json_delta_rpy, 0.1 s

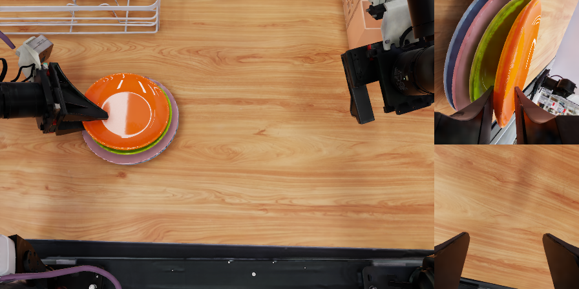R 273 -227 133, 44 12 -89, 29 -96 2, 84. L 279 232 61, 30 -77 -56, 18 -53 83, 19. Camera -8 14 698, 35 2 -94, 1 -100 -1

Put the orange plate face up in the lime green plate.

{"left": {"position": {"x": -2.7, "y": 4.8, "z": 1.3}, "rotation": {"roll": -0.2, "pitch": 0.3, "yaw": 0.1}, "grip": 0.30}}
